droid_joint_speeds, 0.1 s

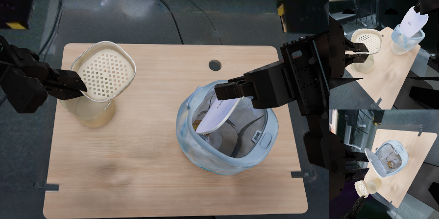R joints -135 -64 115 -122 11 -50 63, 379 -151 369, 36 21 -91, -39 92 6, 24. L joints -55 68 -49 -114 1 -10 -72, 425 170 263, 19 -49 -85, -59 63 -50, 7. Camera 162 4 838, 34 -6 -94, -2 -100 5

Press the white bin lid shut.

[-0.01, -0.60, 0.02, -0.32, 0.10, -0.24, 0.13, 0.78, 0.30, 0.06, 0.11, 0.12, -0.18, 0.06, 0.03, 1.00]
